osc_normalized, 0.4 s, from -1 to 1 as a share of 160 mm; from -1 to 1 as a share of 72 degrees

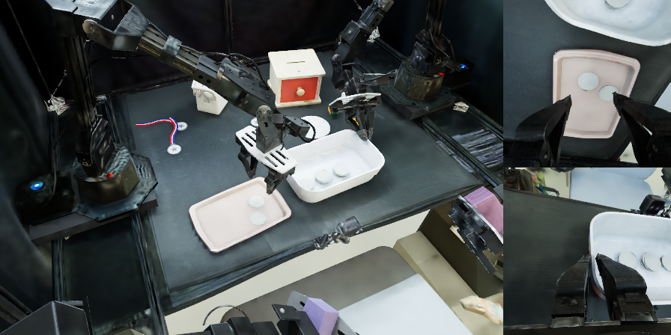R -144 -167 72, -86 8 -51, -3 98 20, 5. L -170 149 74, 0 -2 -100, -96 -27 1, 53. Camera -635 377 680, 62 -28 -73, -41 -91 0

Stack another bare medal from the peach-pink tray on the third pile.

[0.000, 0.000, 0.000, 0.000, 0.000, 0.000, 0.97, -0.001, -0.004, -0.115, 0.002, -0.001, 0.002, -0.71]
